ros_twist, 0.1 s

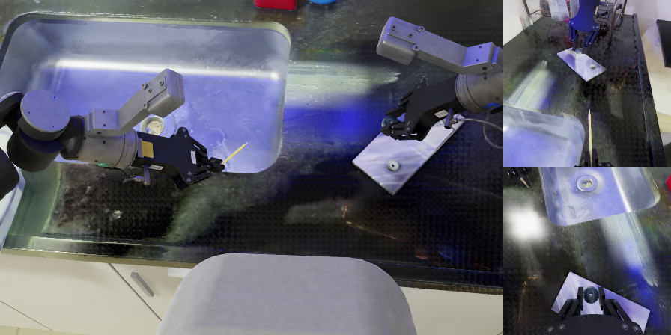R 455 -133 81, 17 55 -82, 94 -34 -3, 22. L 397 125 61, 12 -76 -64, -99 -17 2, 2. Camera -3 7 858, 44 7 -89, 2 -100 -7

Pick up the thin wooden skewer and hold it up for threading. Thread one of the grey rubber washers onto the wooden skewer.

right_twist: {linear: {x: -0.058, y: 0.102, z: 0.152}, angular: {x: 0.51, y: -0.15, z: 0.43}}
right_gripper: {position: 0.000}
left_twist: {linear: {x: 0.047, y: -0.184, z: 0.023}, angular: {x: -0.80, y: -0.20, z: 0.14}}
left_gripper: {position: 0.000}
